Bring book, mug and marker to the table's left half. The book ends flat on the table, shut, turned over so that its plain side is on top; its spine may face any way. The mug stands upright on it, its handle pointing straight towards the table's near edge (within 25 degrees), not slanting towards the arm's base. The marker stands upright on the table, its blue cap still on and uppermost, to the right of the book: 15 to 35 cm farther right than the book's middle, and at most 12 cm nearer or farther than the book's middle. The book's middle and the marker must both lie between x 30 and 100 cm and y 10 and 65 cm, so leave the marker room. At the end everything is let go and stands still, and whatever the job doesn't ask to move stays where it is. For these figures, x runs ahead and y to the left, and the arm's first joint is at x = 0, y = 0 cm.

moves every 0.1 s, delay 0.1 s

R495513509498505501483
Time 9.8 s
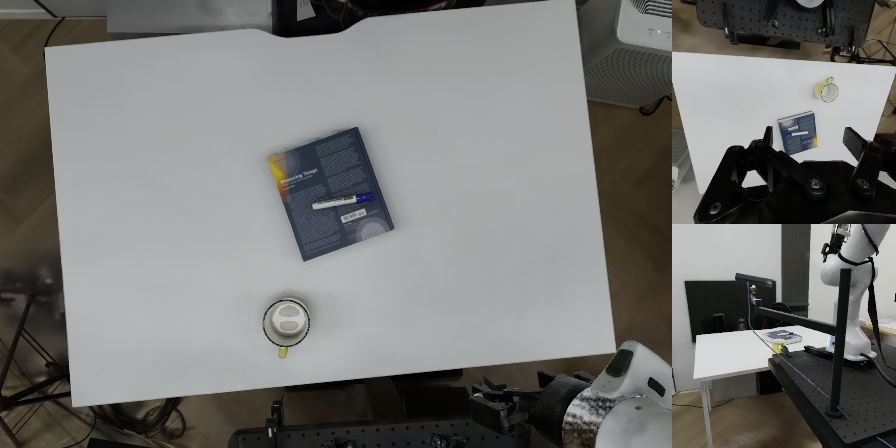C587 R559681208477597501403477488085e541614094

R490527518496511503483
R484543530494516504466
R482547535493518504475
R479549538493520505471
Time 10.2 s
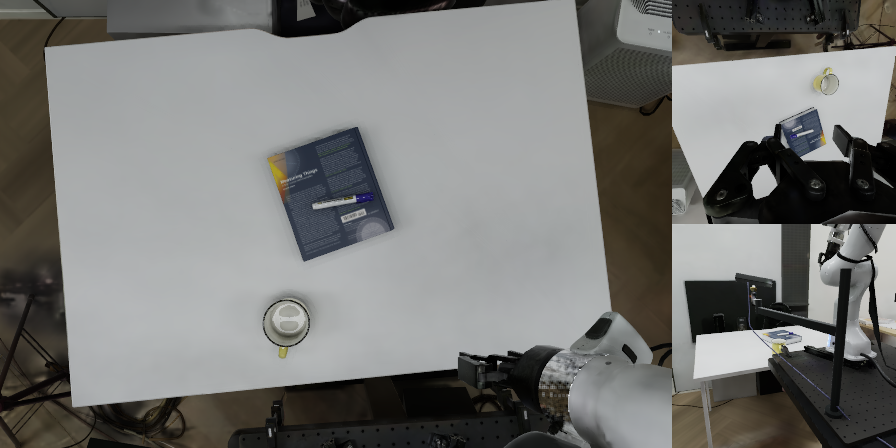C587 R555693216473596498404473507060e540612103

R479551539492521505480
R479554539491521505487
R478553540491521505500
R478552541491521505500
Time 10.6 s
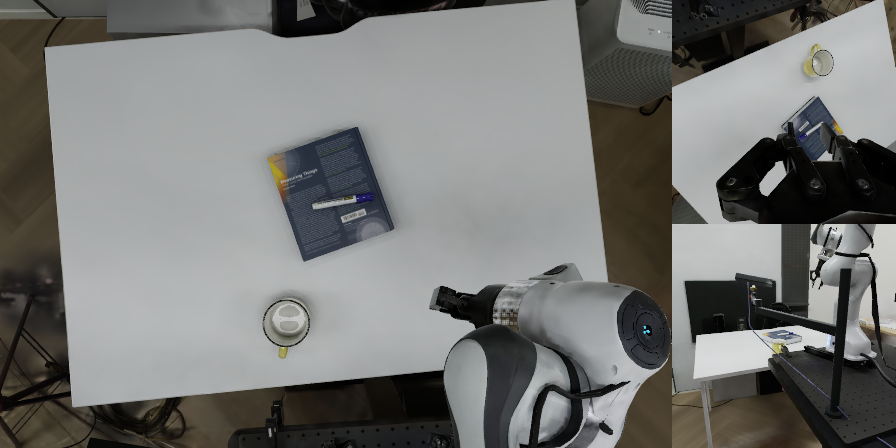C587 R546715231465594496414469540035e540609126

R479552540490521504500
R479552540490520504500
R479552541490520504500
R479552541489520504500
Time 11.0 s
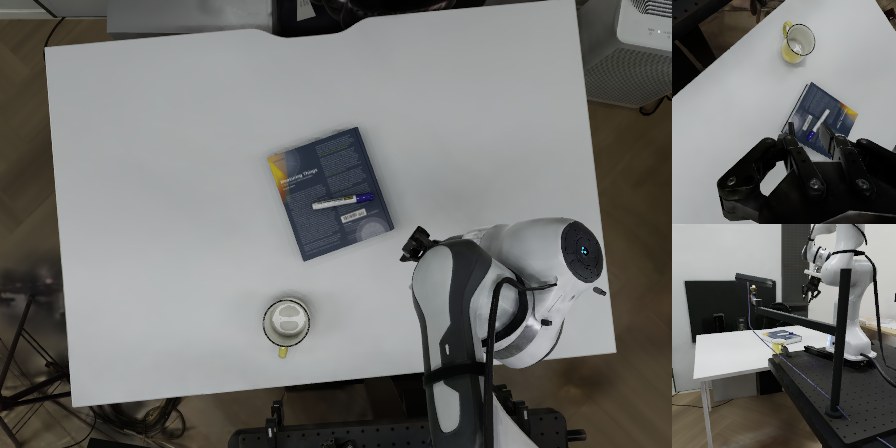C587 R537738246458590494432473568034e537615153

R479552541488520504500
R478552542488520504500
R479552541488520505500
R479551540488519505500
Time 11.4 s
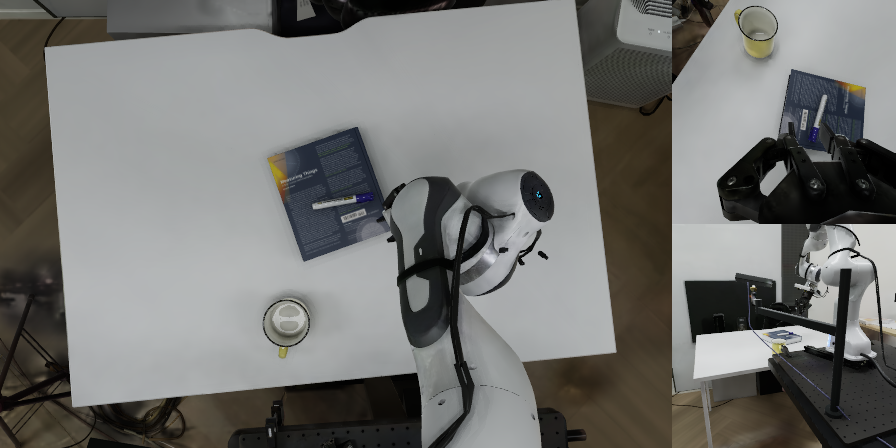C587 R528760262451587492458484589034e534630177

R480550540488518504500
R483540533490514503500
R486530526492511503500
R494512513496506502500
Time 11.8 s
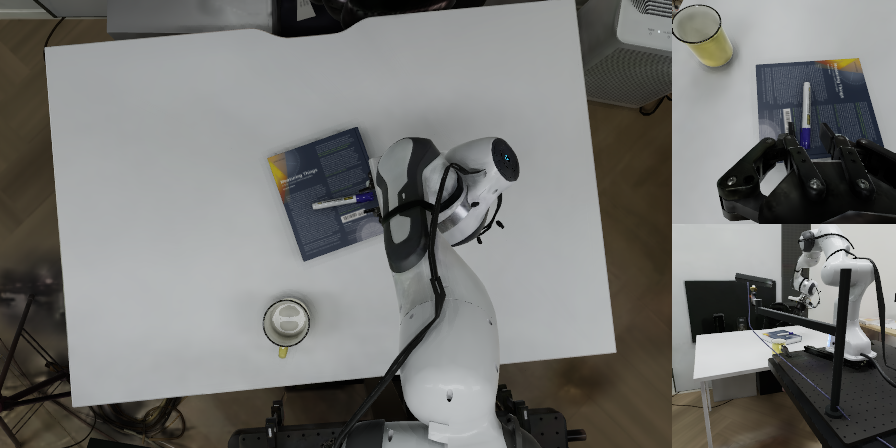C587 R521780276445583491481498598034e533648193

R499502506
R499497501
R499497500
hold
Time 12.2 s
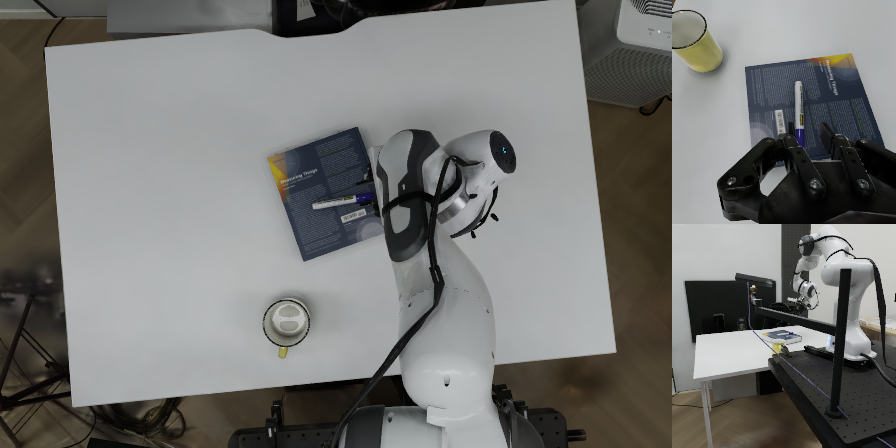C587 R520782279443582491484500599034e534653196

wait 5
R493511499
R487521498
R483530498
R484530500
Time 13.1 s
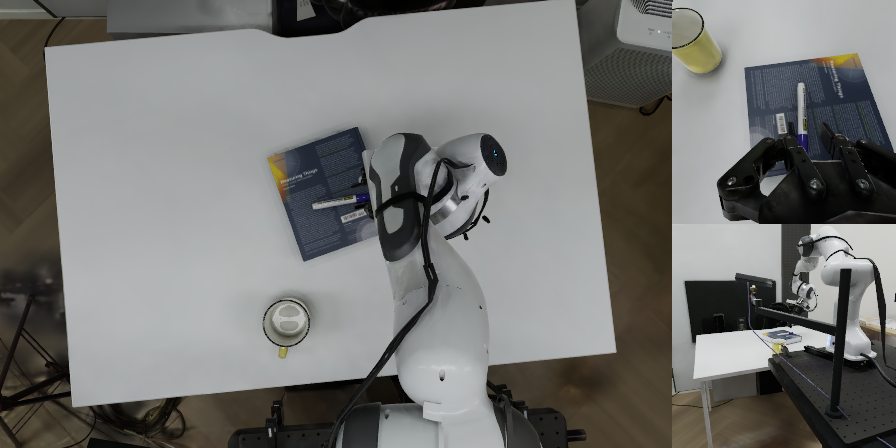C587 R517787277444582490484501599034e533654196

R489521502
R492515502
R494511501
R494510501
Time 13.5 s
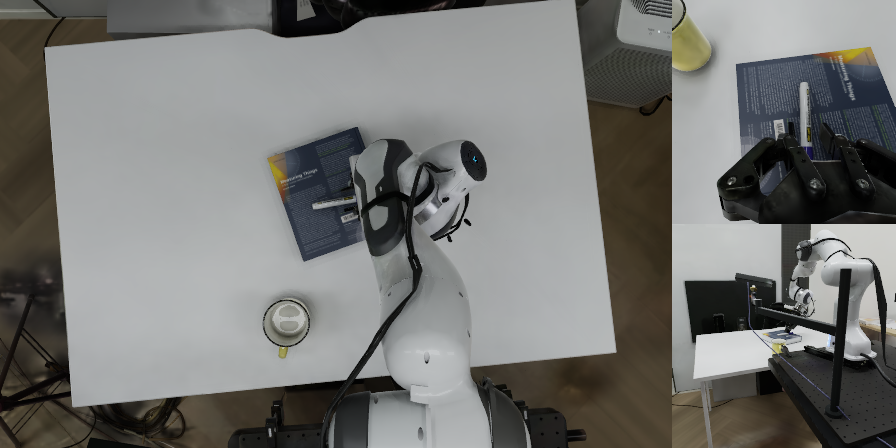C587 R512795277444582490484501599034e531660199

R497508501500500500466
R499504502500500500466
R500501502500500500469
R500500501500500500478
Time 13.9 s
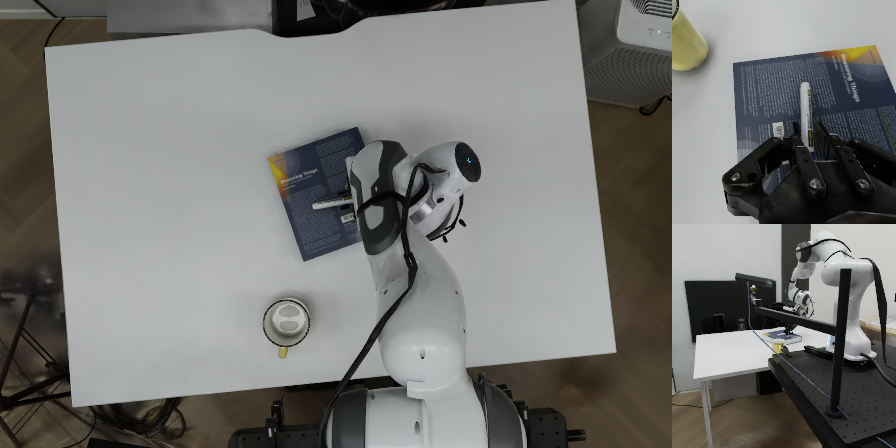C587 R511797277444582490484501599019e531661199

R500501500500500500486
R500501501500500500486
R500484501500500500486
R500468501
R490455498508488503490
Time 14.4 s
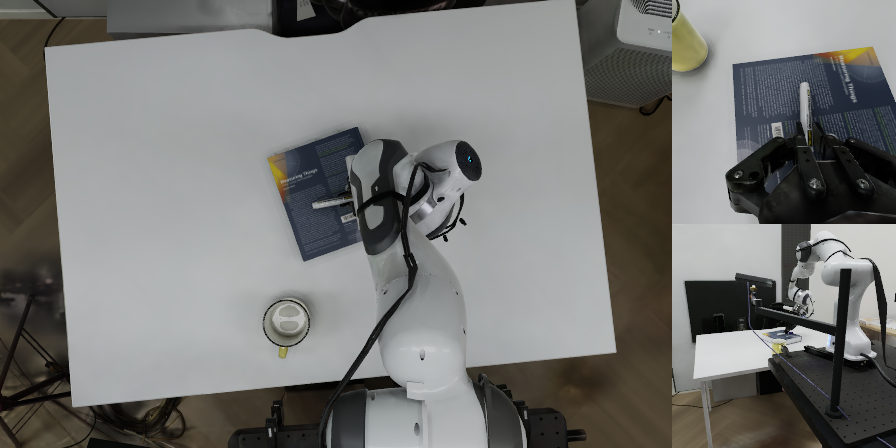C587 R511794278444582490484500599015e531659198

R481455494516477506490
R471473493523470509490
R469484494527466510490
R468492495529465510490
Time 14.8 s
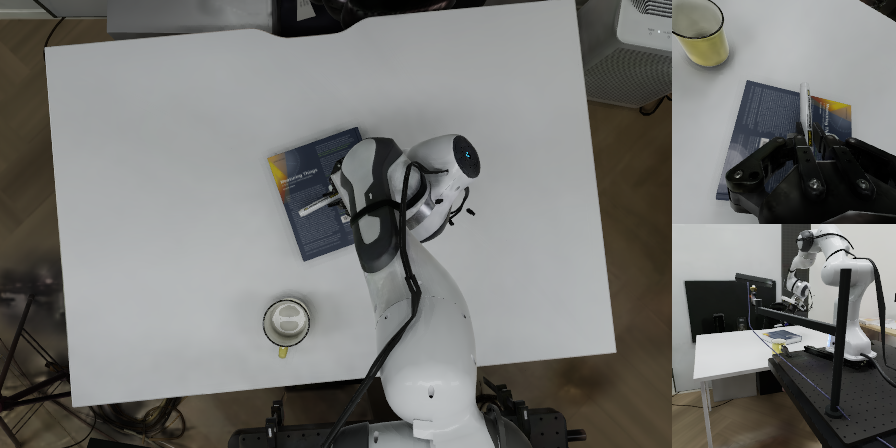C587 R502778276439579490451473583015e530649193

R468492496529465510490
R467492496530466510490
R467494496530466511490
R467497495531467511490
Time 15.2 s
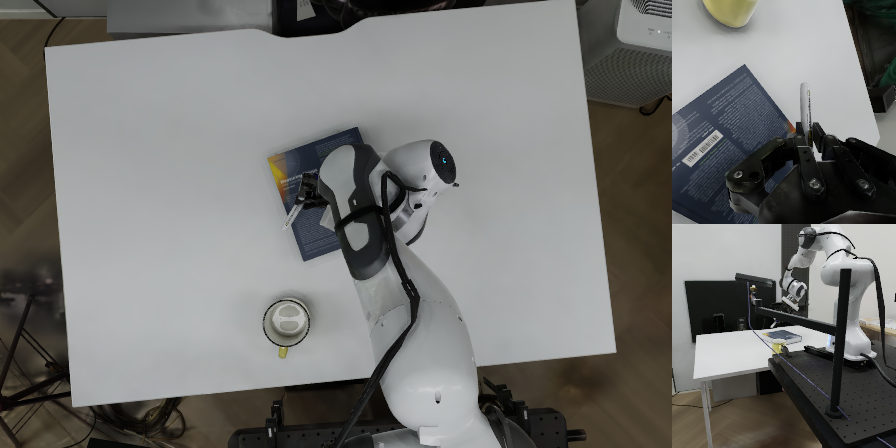C587 R489776274434574490427438528015e532647192

R468497496531467511490
R468499497532468511490
R467500497532469511490
R467502498533470511490
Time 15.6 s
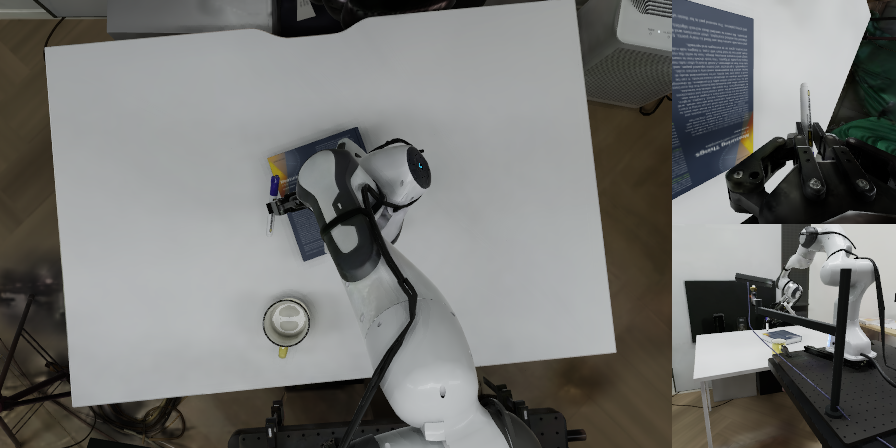C587 R476775272428568488440430461015e533649193

R466503497534470511490
R467505497535471512490
R467506497535471512490
R468512498535472512490
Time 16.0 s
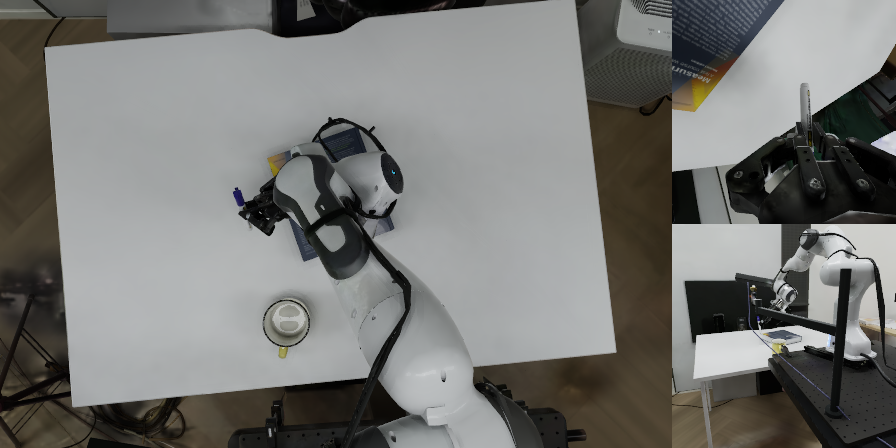C587 R463776271424564487474452416015e534652195

R467515499535472512490
R477529499524481508490
R488540501513491504490
R497534502505497502490
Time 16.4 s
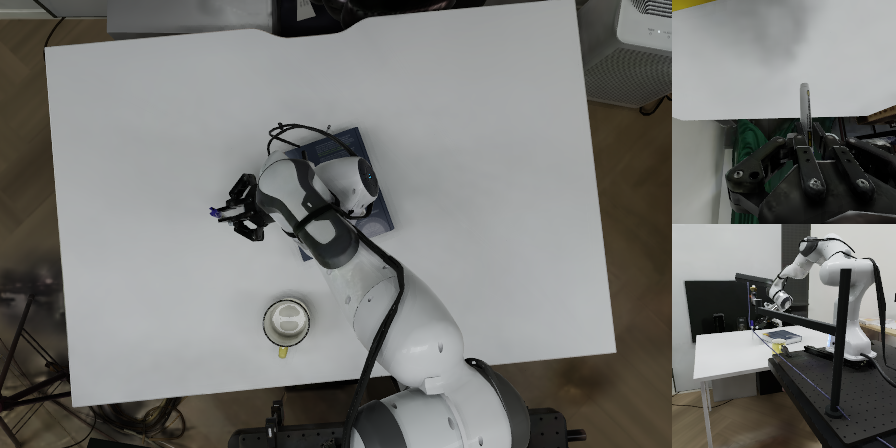C587 R451786270420558486515496401015e535663200

R497520502
R499507503
R500506501
R500506500
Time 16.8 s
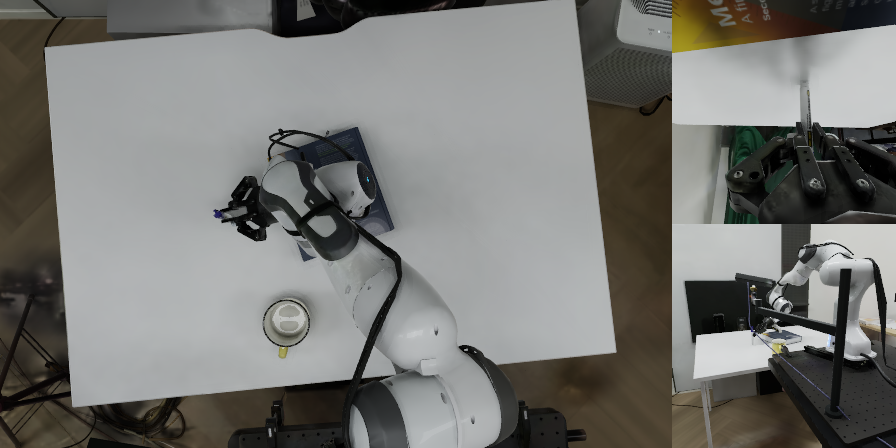C587 R450794270419557486516499401015e535671202

R500503501
R500502501
R500502501
R500502501
R500502501
R500502501
R500502501
R501502500
R501502500
R501502500
R501502500
R501502500
R501502500500500499540
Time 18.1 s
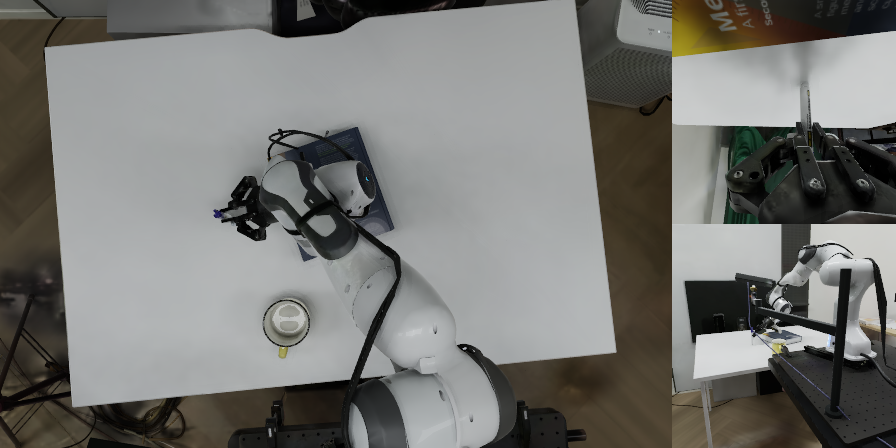C587 R450795270419557486516499401015e534672203

R501501500500500499540
R500501500500500499539
R498496499500500501530
R499496501500500501522
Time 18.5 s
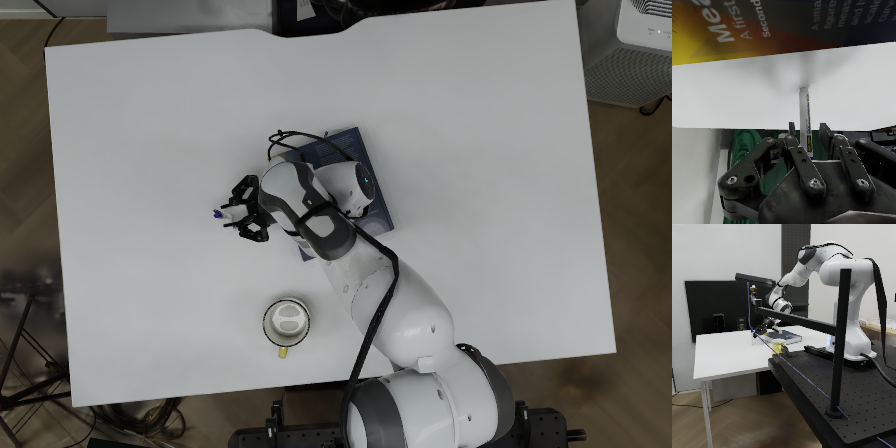C587 R450796270420558486516499401036e534673203

R500497499500500501514
R500498499500500500505
hold
hold
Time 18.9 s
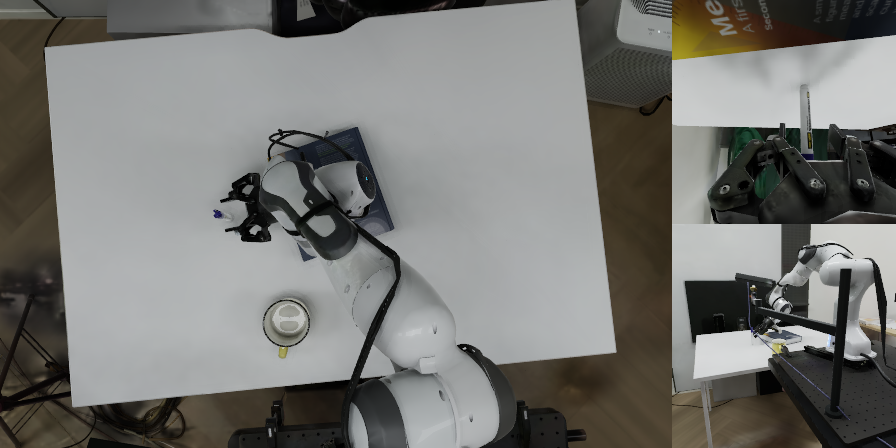C587 R450795270419557486517499401055e534672203

hold
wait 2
R510489502
R520477504
R527454504500500500511
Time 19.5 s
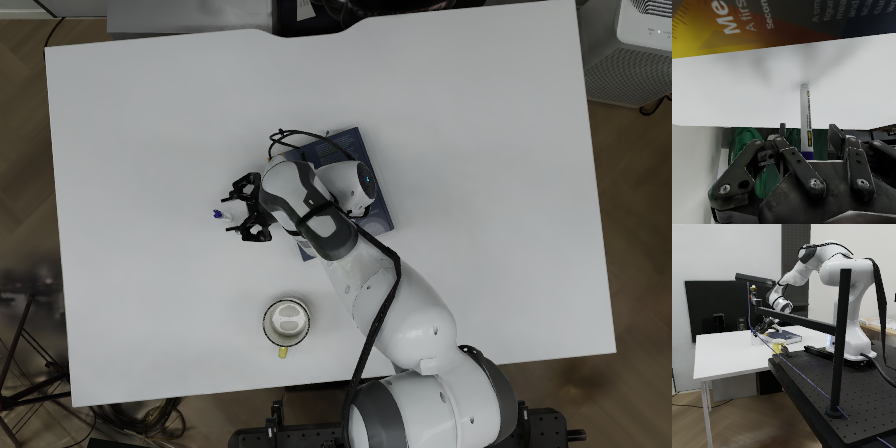C587 R452793271420558487516499401054e535669202

R526443502500499500511
R520456500502498493525
R517474500503498487517
R511507499506497477519
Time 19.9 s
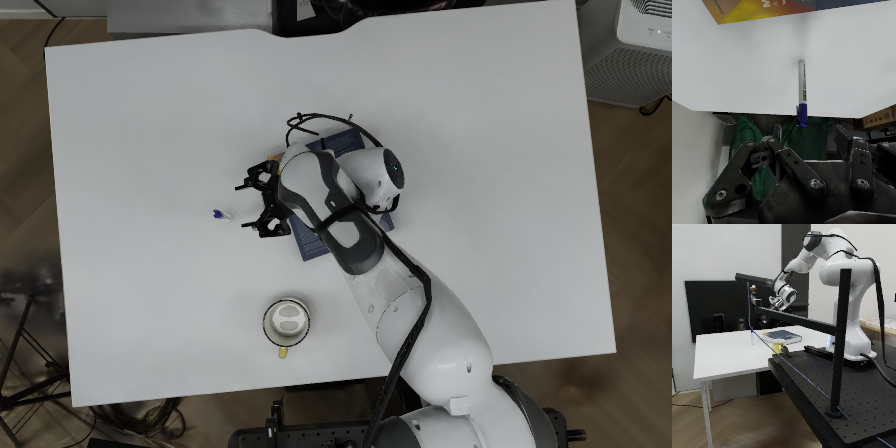C587 R462774273423562487517501401070e537654196

R509524499508496471511
R507533500508496467500
R508531501508495468500
R513529503507495468500
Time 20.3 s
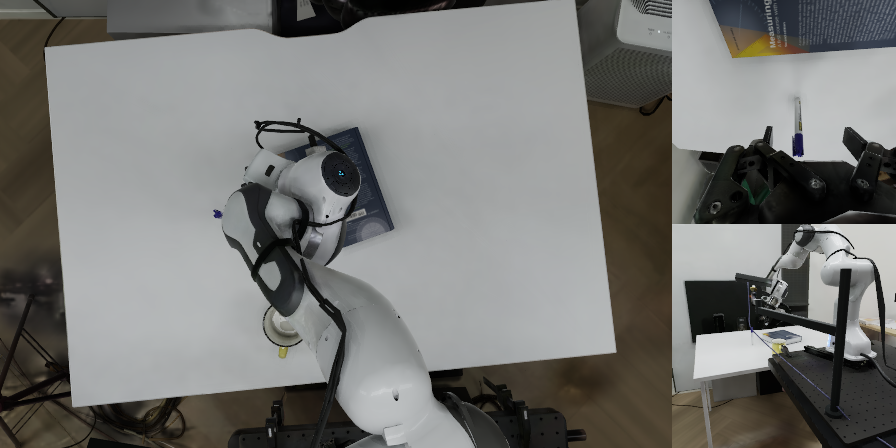C587 R465782273454589492524504403085e522649192

R513529502506495468500
R510525503505496473500
R507521504505497478500
R508510504503499488500
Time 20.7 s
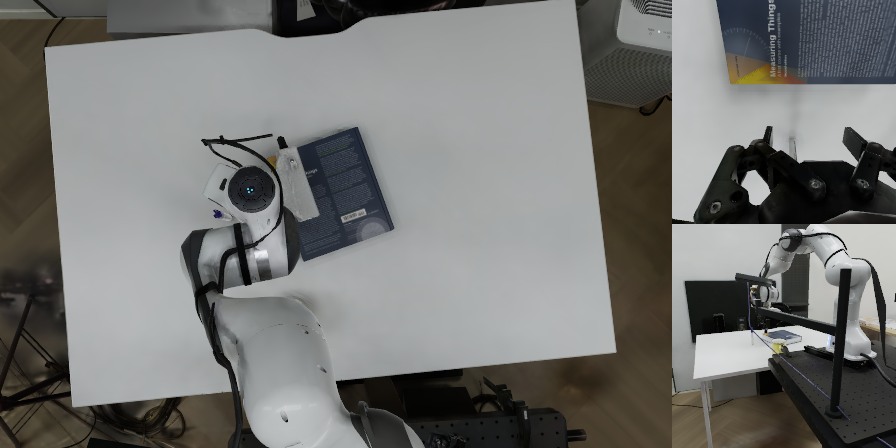C587 R469793273493600498531500405085e503652188

R505503503501500496500
R502498502
R503499501
hold
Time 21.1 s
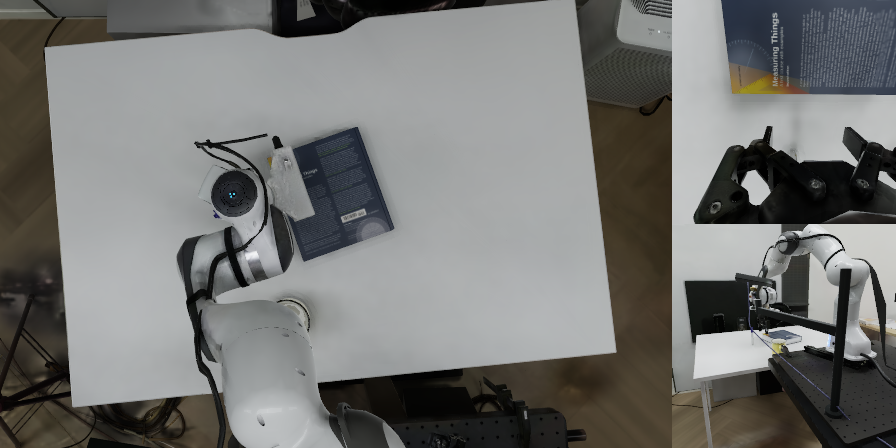C587 R471794274500600500532500405085e499654187

hold
hold
hold
hold
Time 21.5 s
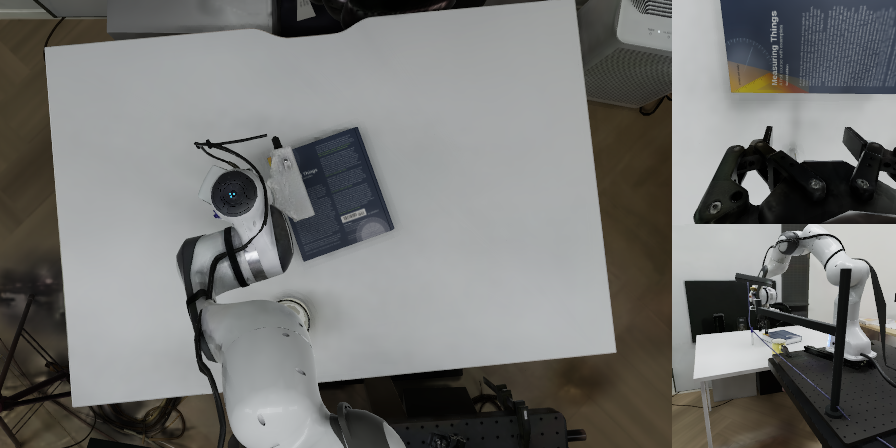C587 R470794274500600500532500405085e499654188

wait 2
R502513500
R503527501
R505538503
R504539505
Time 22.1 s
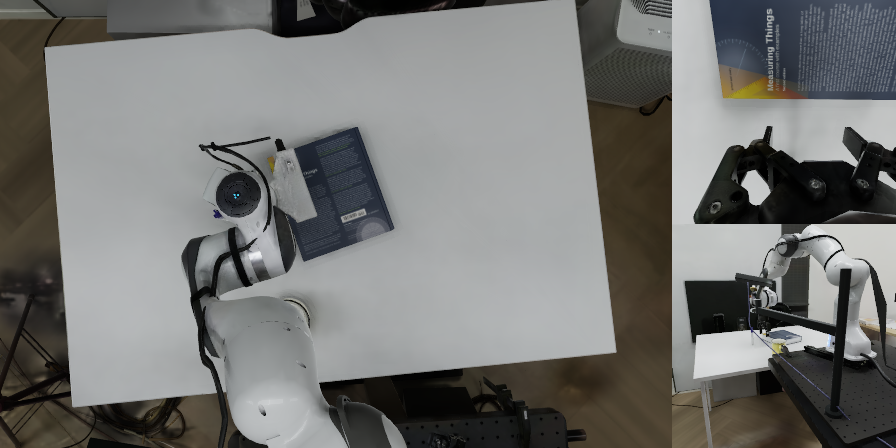C587 R472801274501600499532499405085e499658189

R510522506
R516510508
R512501506
R503500502
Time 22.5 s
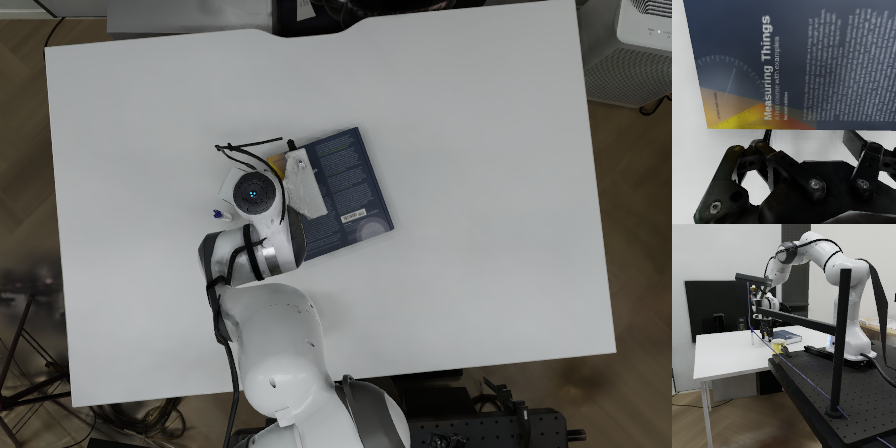C587 R477809276500600500532500405085e500665193

R497501499
R498501500
hold
hold
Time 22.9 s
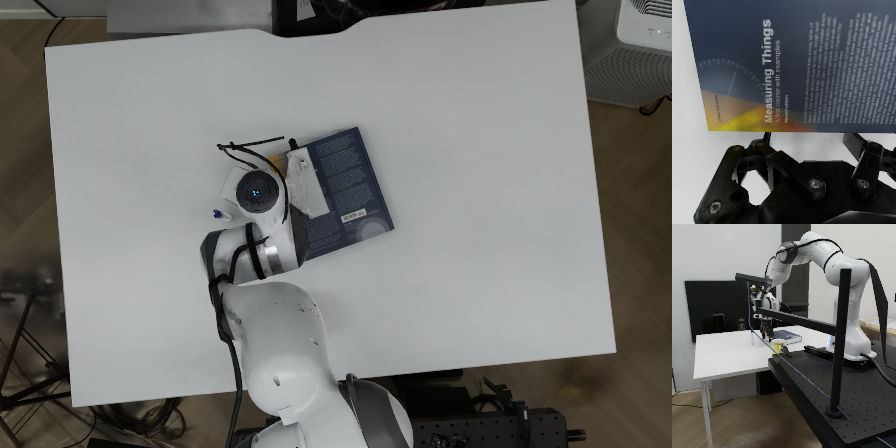C587 R477809276500600500532500405085e501665193

hold
R505499503
R510498505500502500500
R516497507500503500500
R520497509500503500500
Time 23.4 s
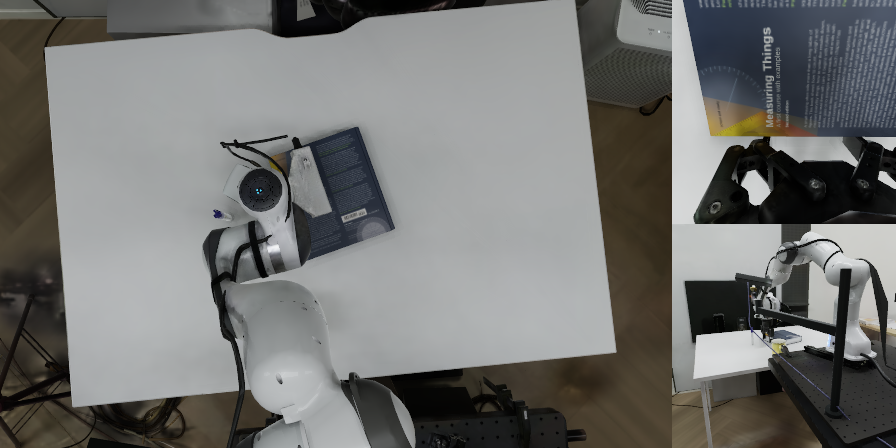C587 R478810277500600500531500405085e502665194

R528497512500504499500
R533498514499505499500
R537499514499506499500
R539501515500506500500
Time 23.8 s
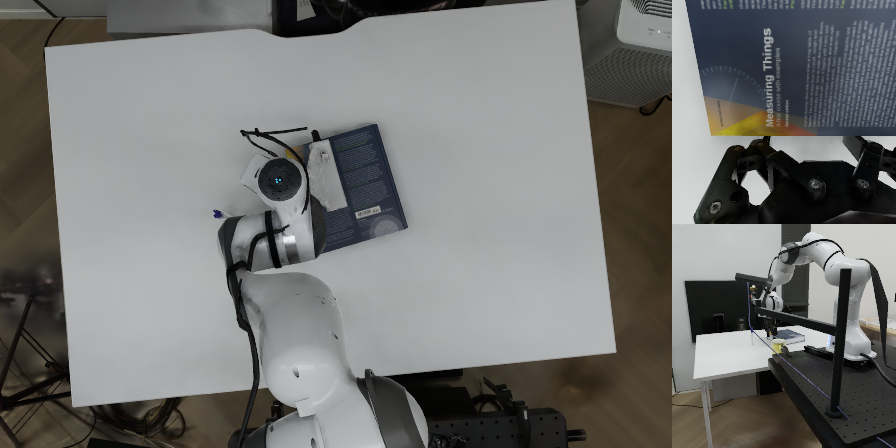C587 R487808281500600499524499403085e506665195

R541501513500506500500
R541500513500506500500
R541499511500505499500
R541500509500504499500
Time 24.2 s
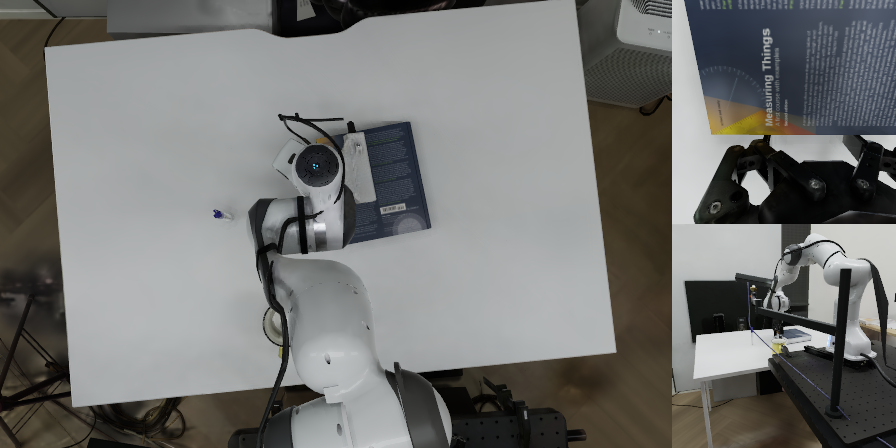C587 R502808286500600499515500401085e513666198

R541500507500504500500
R542500507500505500500
R543500505500504500500
R542500503500503499500
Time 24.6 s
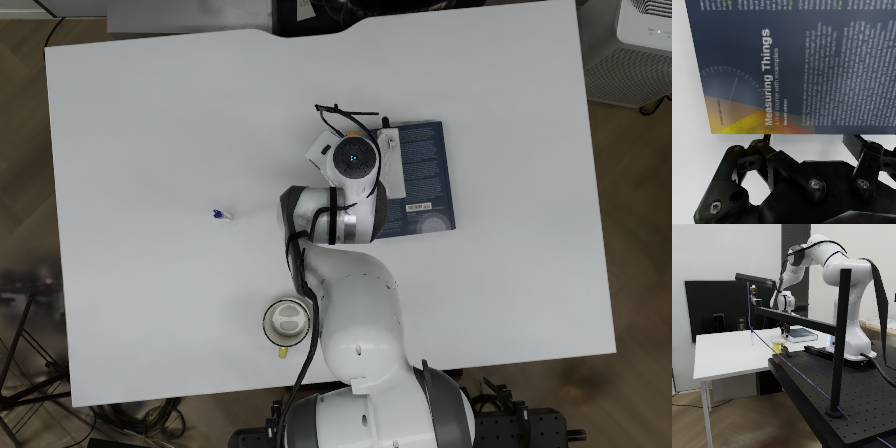C587 R517808289500600500509500400085e519666200

R541500501
R542500501499502500500
R543500499
R543500498500502500500
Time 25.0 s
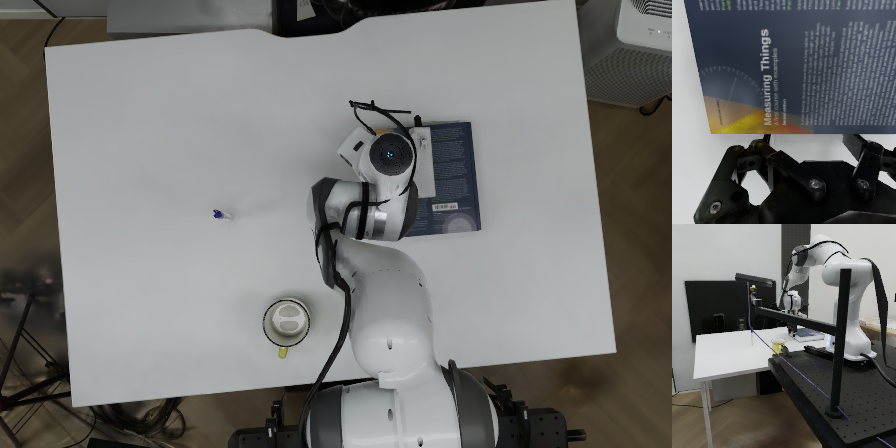C587 R532808290500600499505499400085e525666201

R541500497
R540500496
R500500500
R500500500
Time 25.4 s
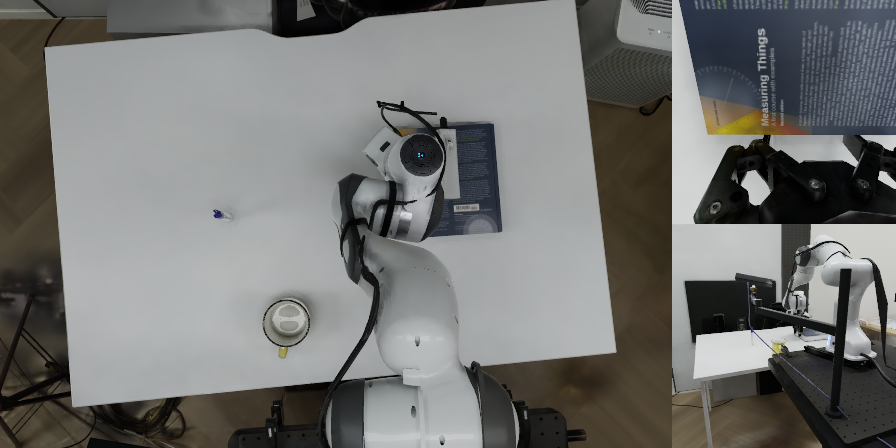C587 R543809289499600500504500400085e530666201

R489500500
hold
R506500500
R502499500
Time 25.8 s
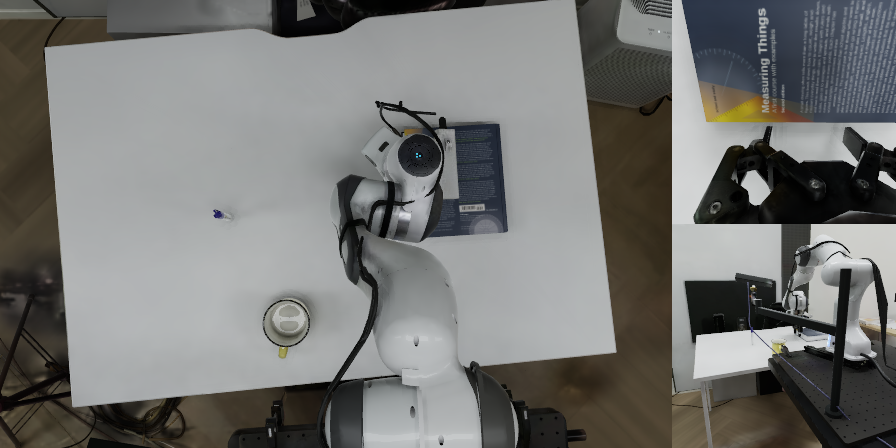C587 R542809289500600500504500400085e530666201

R497497500
R498497500
R501498499
R502499498
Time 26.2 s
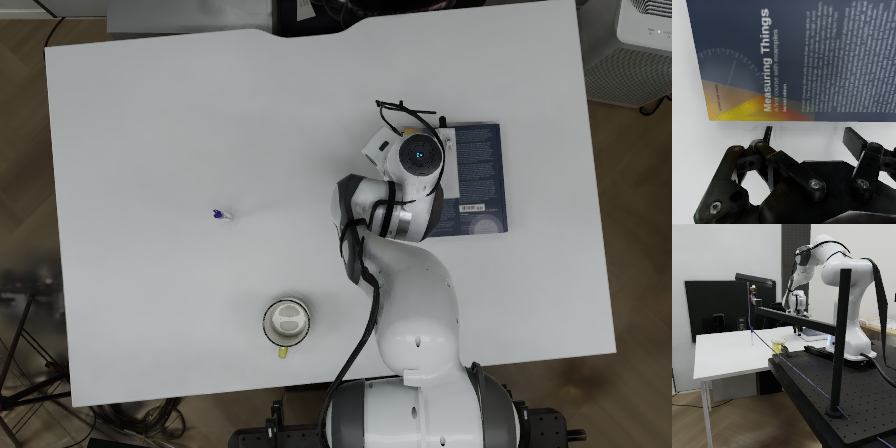C587 R541808289500600500504500400085e531666201

R502500499
hold
hold
hold
hold
